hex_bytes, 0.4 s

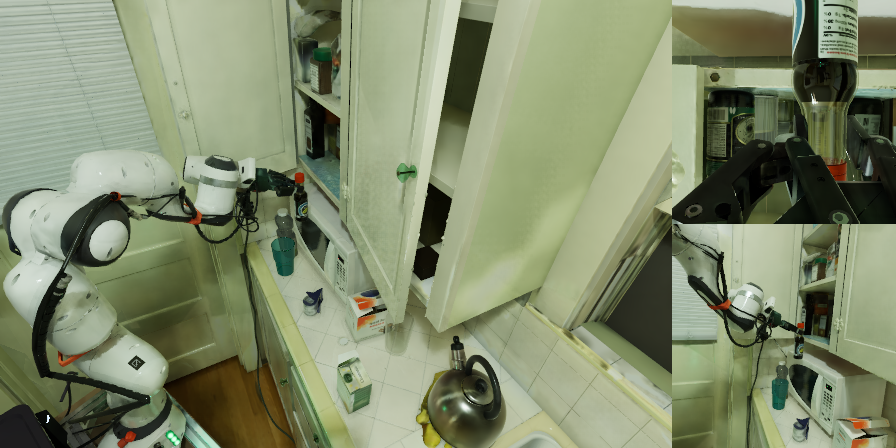R -119 598 1021, 85 38 37, -40 -1 92, 33. Camera 1006, 0 59 81, 100 -1 0

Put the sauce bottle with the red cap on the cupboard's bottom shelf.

4158588DE7937F77CBFFF
